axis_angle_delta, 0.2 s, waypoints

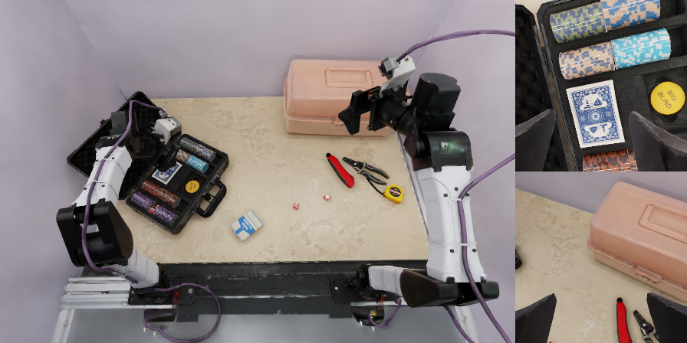R 374 -240 394, 85 39 -37, 42 -91 0, 90. L 405 312 139, 51 -37 -77, -68 -72 -11, 73. Camera -83 7 925, 47 0 -88, -1 -100 -1

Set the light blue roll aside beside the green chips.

right position: 0.0 0.0 0.0; rotation: 0.06 -0.46 0.89 0.1
left position: -0.5 -1.3 -1.2; rotation: 0.54 0.33 -0.77 16.6; gripper: 7.2
